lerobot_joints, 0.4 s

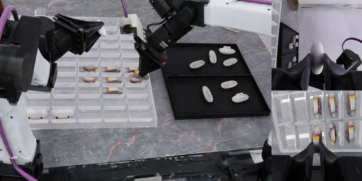R joints 39 110 87 -44 -29 -39, 292 11 105, -4 60 -80, 99 -8 -11, 13. L joints -8 93 27 65 29 -89, 372 135 182, 79 -61 -2, 2 0 100, 22. Camera -266 190 713, 61 -20 -77, -12 -98 16
{"right_j1.pos": 38.5, "right_j2.pos": 110.1, "right_j3.pos": 86.6, "right_j4.pos": -43.6, "right_j5.pos": -29.1, "right_j6.pos": -38.8, "right_grip.pos": 15, "left_j1.pos": -8.4, "left_j2.pos": 93.3, "left_j3.pos": 26.9, "left_j4.pos": 64.9, "left_j5.pos": 29.3, "left_j6.pos": -89.4, "left_grip.pos": 26}

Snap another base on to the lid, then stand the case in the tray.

{"right_j1.pos": 31.7, "right_j2.pos": 103.9, "right_j3.pos": 79.6, "right_j4.pos": -35.1, "right_j5.pos": -43.6, "right_j6.pos": -20.3, "right_grip.pos": 0, "left_j1.pos": -9.1, "left_j2.pos": 92.8, "left_j3.pos": 26.8, "left_j4.pos": 64.3, "left_j5.pos": 29.4, "left_j6.pos": -89.5, "left_grip.pos": 0}
